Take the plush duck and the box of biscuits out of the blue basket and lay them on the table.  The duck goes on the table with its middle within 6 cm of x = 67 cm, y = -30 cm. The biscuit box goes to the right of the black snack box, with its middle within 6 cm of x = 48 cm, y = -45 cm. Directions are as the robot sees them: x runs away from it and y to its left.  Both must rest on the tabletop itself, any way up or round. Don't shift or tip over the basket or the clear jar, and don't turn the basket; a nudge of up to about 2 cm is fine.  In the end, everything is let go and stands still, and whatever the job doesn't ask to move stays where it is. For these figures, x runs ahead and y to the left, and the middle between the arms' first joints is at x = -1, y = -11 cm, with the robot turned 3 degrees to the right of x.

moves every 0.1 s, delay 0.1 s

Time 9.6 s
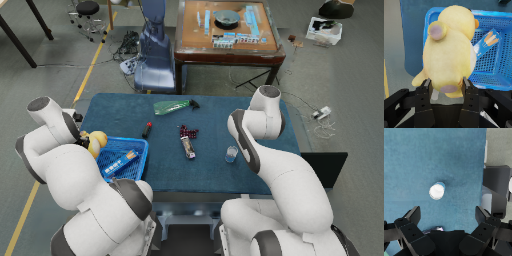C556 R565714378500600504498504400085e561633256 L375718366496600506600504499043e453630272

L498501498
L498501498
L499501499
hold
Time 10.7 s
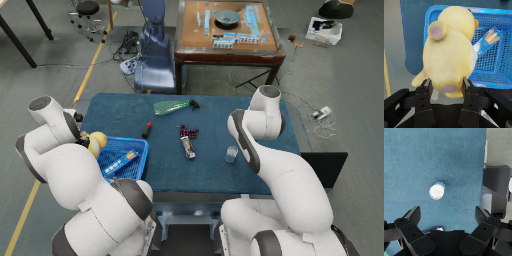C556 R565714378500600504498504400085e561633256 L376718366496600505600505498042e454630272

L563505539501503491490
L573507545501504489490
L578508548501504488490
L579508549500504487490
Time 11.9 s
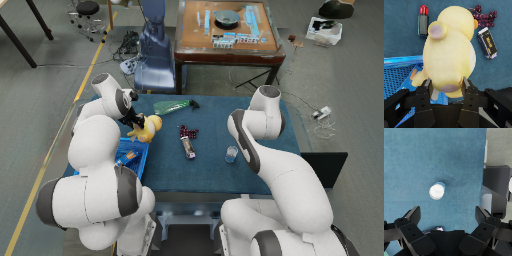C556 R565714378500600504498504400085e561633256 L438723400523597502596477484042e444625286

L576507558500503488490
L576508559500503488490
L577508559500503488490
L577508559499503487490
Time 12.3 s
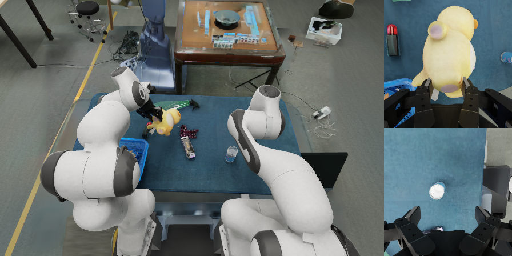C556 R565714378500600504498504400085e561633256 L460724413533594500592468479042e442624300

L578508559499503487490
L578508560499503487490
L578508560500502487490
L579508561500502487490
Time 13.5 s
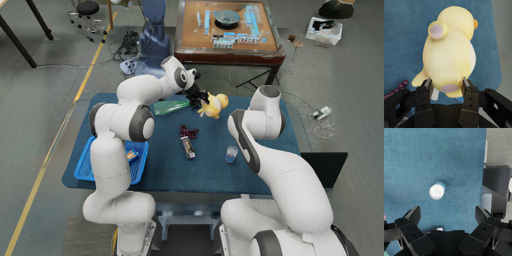C556 R565714378500600504498504400085e561633256 L522736451560579490574440469042e444645352

L527572528501503490490
L520564523502502492490
L516548519503500494490
L514535515504500496490
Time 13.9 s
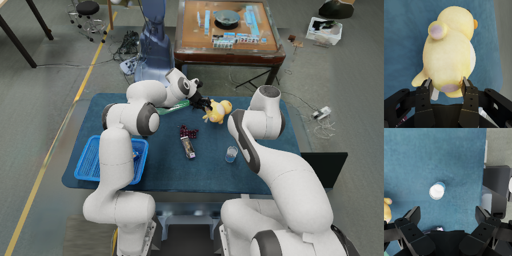C556 R565714378500600504498504400085e561633256 L528757456566574486568433469042e446659364

L511525512504500497490
L510520510504500498490
L509514509503500498490
L508510508503499498490
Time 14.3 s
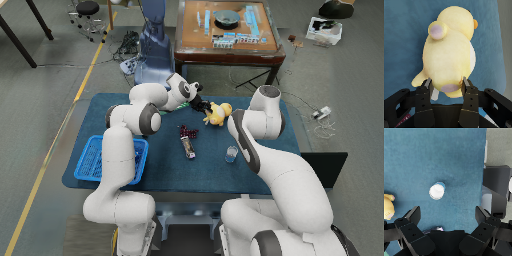C556 R565714378500600504498504400085e561633256 L529764457567573486567433468042e446664368

L508507508503499498490
L508506508503499498490
L507506507503500498490
L507506507503500499490
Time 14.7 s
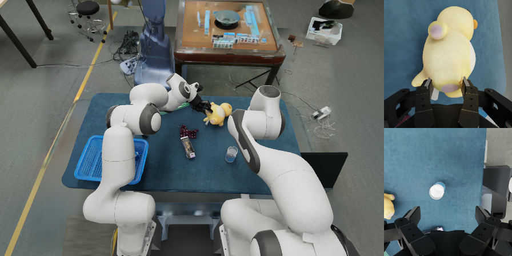C556 R565714378500600504498504400085e561633256 L529765458567573486566432468042e446665368

L506507505
L504506504
L502504503
L499502502
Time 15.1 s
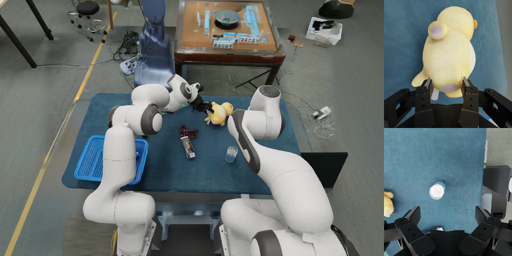C556 R565714378500600504498504400085e561633256 L531766459568572488565432467042e447666369

L497501501
L497501500
L497501499
L498501499
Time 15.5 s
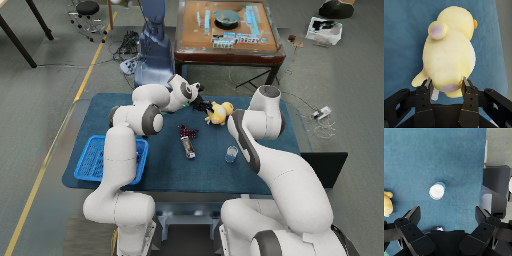C556 R565714378500600504498504400085e561633256 L531766459568572488566432466041e448667369

L498501498
L498501498
L498501498
L498501498
L498501498
L498501498500500500537
L499501498500500500537
L499501498500500500537
L500499498500500500529
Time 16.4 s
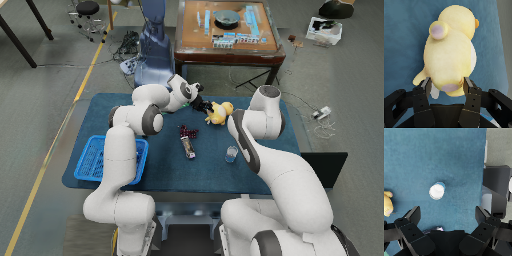C556 R565714378500600504498504400085e561633256 L531767460568572488566433467054e448667369

L503497498500500499520
L503497499500500499511
L503497499
L503497499
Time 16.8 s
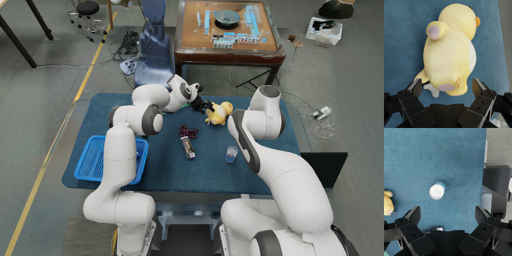C556 R565714378500600504498504400085e561633256 L530767459568573488566433467078e448667369

L502497499
L501497500
L500498500
hold
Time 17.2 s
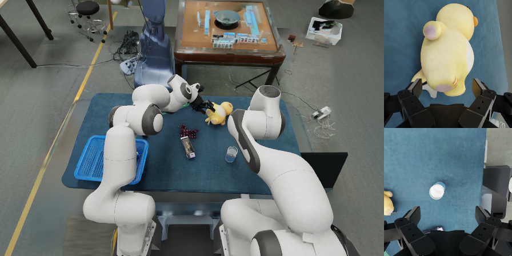C556 R565714378500600504498504400085e561633256 L531767459568572488566432467078e448667369

L498499500
L498499500
L498499500
hold
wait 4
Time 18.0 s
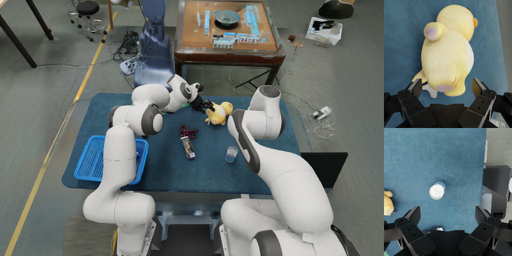C556 R565714378500600504498504400085e561633256 L531766459568572488566432467078e448666369

L494494500
L489487502
L477475502
L467466501
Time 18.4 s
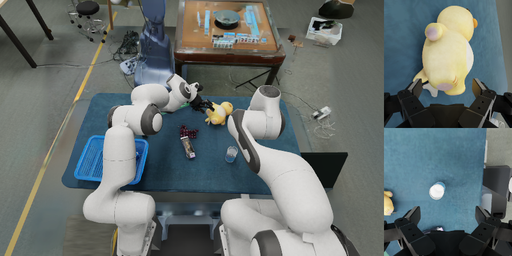C556 R565714378500600504498504400085e561633256 L529765460568572489566432467078e447665368

L456460488500503503500
L448458476501505506500
L440459462502507510500
L434461451503508513500
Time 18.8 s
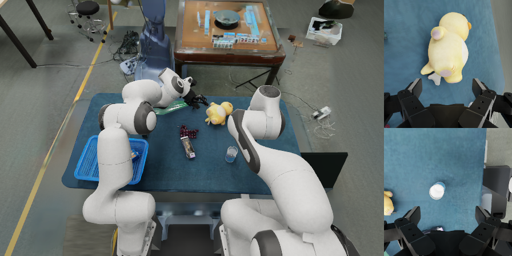C556 R565714378500600504498504400085e561633256 L518754459568573490566434465078e442657363

L428468443503509515500
L424474439504509516500
L421483437504508516500
L420490437504508516500
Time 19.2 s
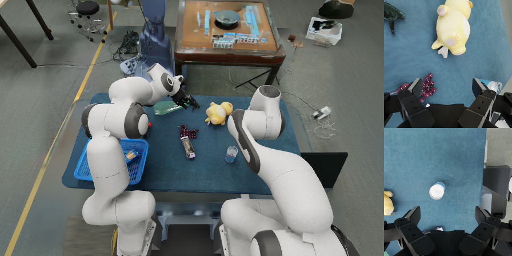C556 R565714378500600504498504400085e561633256 L499745447558581489570444457078e438642349

L421496436503508515500
L421499437503508515500
L422499438503508515500
L423498440504508514500
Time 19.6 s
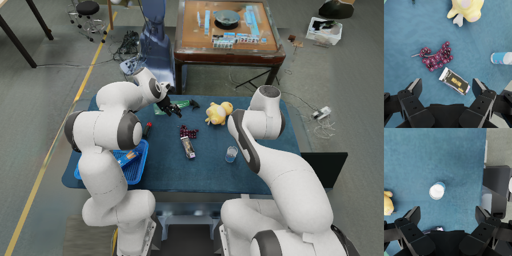C556 R565714378500600504498504400085e561633256 L477744431546588489574455450078e437632333

L424497442505508514500
L424497443505508514500
L424497445506508514500
L424497446506507514500
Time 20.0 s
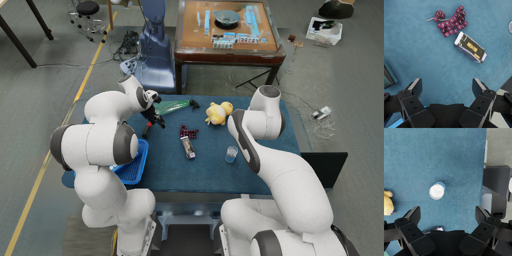C556 R565714378500600504498504400085e561633256 L455745414534593489574466442078e437626318

L425497447506507514500
L425497448506507514500
L426501449506508514500
L427504450507508514500
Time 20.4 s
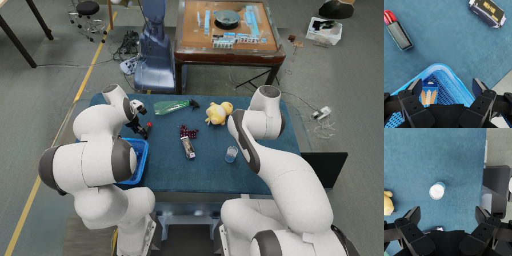C556 R565714378500600504498504400085e561633256 L432746398521597492574478436078e439624303

L431512453507507514500
L436519456506507513500
L447522464505506512500
L456523471504506510500
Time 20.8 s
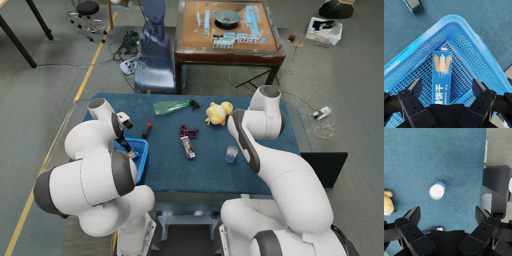C556 R565714378500600504498504400085e561633256 L412751384508600496571491430078e441624293

L468518482503505508500
L476513490503504506500
L484505498502503504500
L488500502501502503500
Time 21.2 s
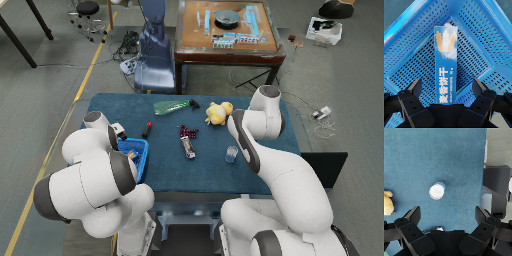C556 R565714378500600504498504400085e561633256 L404758376502600499569498427078e441624292

L491497505
L492496506
L492496506
L492496506
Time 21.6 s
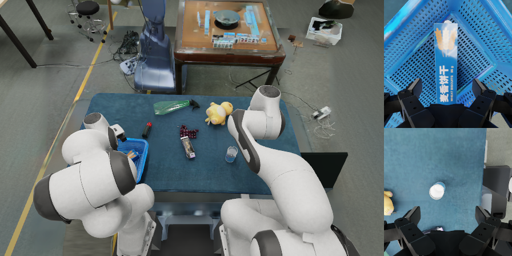C556 R565714378500600504498504400085e561633256 L403759375501600499568499426078e441624292

L493496506
L495497506
L497498505
L500500503
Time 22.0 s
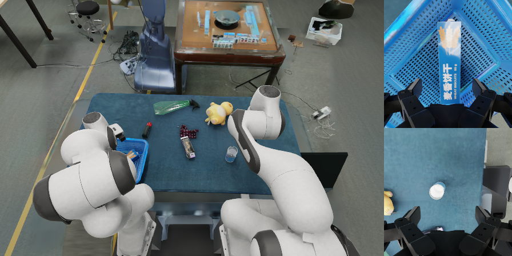C556 R565714378500600504498504400085e561633256 L401758376499600500567501426078e441624291

L501501501
L502502500
L502502500
L502502500
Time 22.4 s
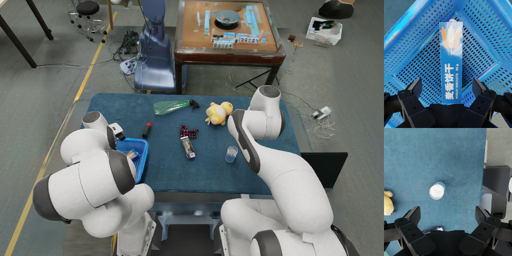C556 R565714378500600504498504400085e561633256 L401757377499600500567501426078e441624292

hold
hold
hold
hold
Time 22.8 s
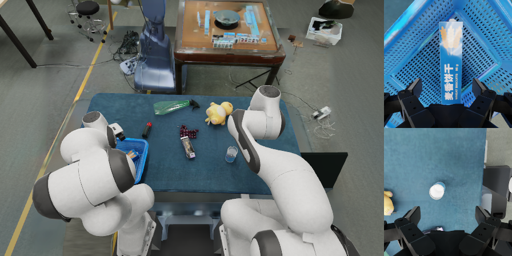C556 R565714378500600504498504400085e561633256 L401758377499600500567500426078e440624293

L502499500
hold
hold
hold
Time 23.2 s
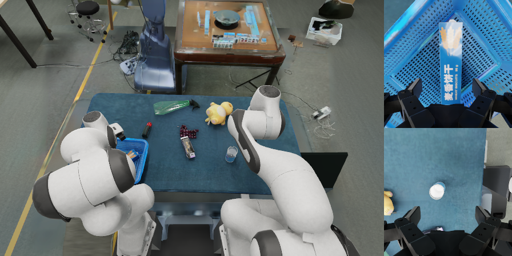C556 R565714378500600504498504400085e561633256 L401758377499600499568500426078e440624293

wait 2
L500507499
L501515498
L501533496
L502549496
L502560495
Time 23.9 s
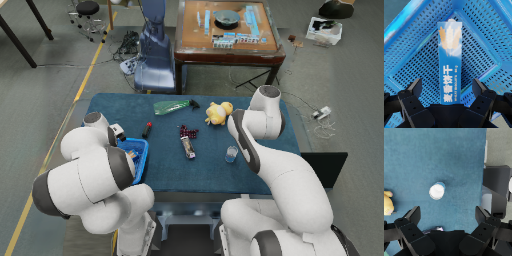C556 R565714378500600504498504400085e561633256 L402761377499600499567500426078e439624296

L502565496
L501558498
L500549500
L499537501
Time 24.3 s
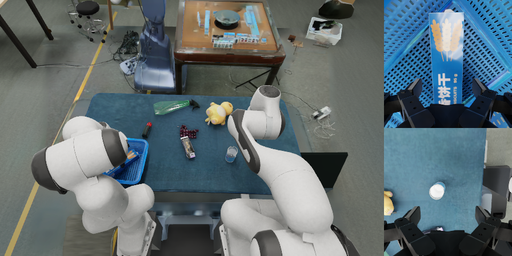C556 R565714378500600504498504400085e561633256 L403777375500600499567499426078e432625310

L497528503
L496517504
L496510505
L496505504
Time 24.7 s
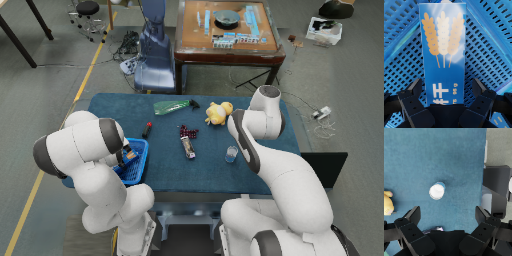C556 R565714378500600504498504400085e561633256 L403784375500600498567498426078e427628320

L496503504
L497502503
L497502502
L498502501
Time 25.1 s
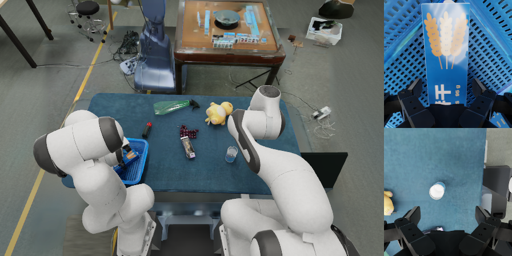C556 R565714378500600504498504400085e561633256 L403785375500600498567499426078e426628321

L498502500
L499502499
hold
hold
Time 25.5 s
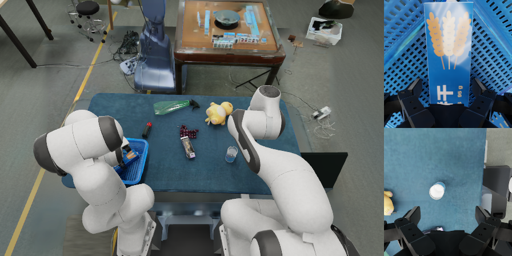C556 R565714378500600504498504400085e561633256 L402786376499600499568500426078e426628322

hold
hold
hold
L500499499500500500460
L500499499500500500460
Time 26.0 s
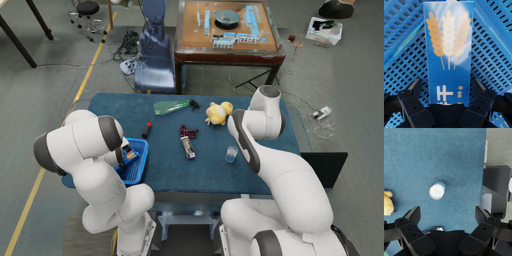C556 R565714378500600504498504400085e561633256 L402786376499600499568500426076e426628322

L500499499500500500460
L500499499500500500460
L500499499500500500460
L500499499500500500460
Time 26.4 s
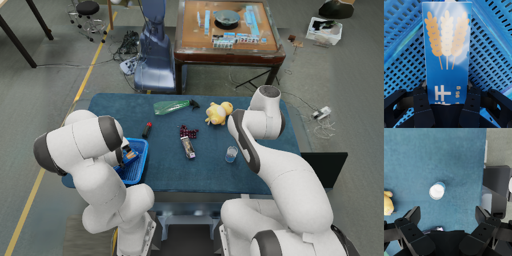C556 R565714378500600504498504400085e561633256 L402786376499600500568500426046e426628322

L500500499500500500460
L500500499500500500460
L500500499500500500460
hold
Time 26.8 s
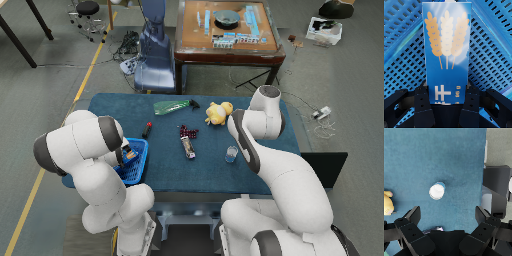C556 R565714378500600504498504400085e561633256 L402785376499600500568500426045e426628321

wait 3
L500492499
L500485499
L500469500
L501453501
L503435501
L504423502
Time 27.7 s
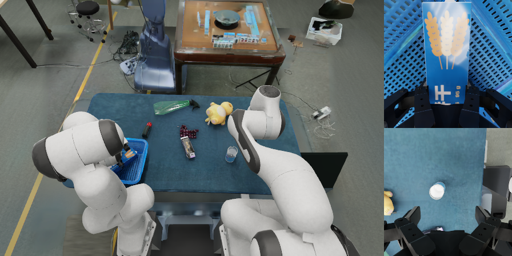C556 R565714378500600504498504400085e561633256 L401780375499600499568499427045e429626315

L506419502
L509419502
L513429502
L516439503
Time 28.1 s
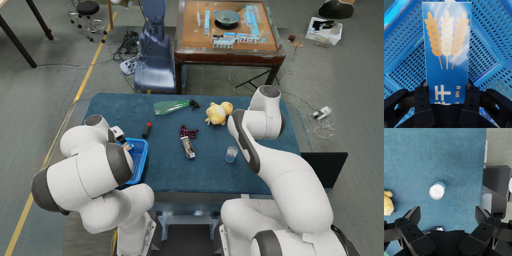C556 R565714378500600504498504400085e561633256 L400760375498600498568500427045e439624295

L518454504
L519466505501501497490
L518478506501501497490
L516486506500501496490
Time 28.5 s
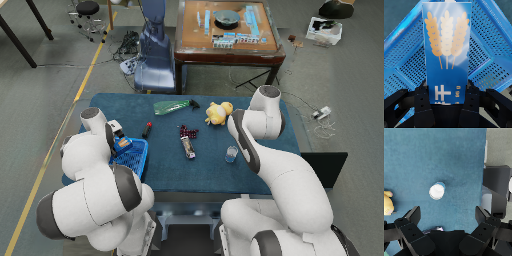C556 R565714378500600504498504400085e561633256 L401748375496600500568502427045e445626282

L515491506500501496490
L514492506500500496490
L514492507500501496490
L514492507500501497490
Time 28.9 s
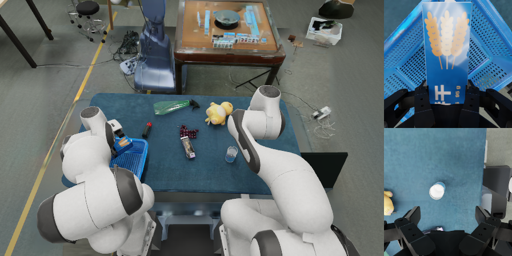C556 R565714378500600504498504400085e561633256 L402747375497600499568502427045e446626281

L512493507
L507494505
L503497502
hold
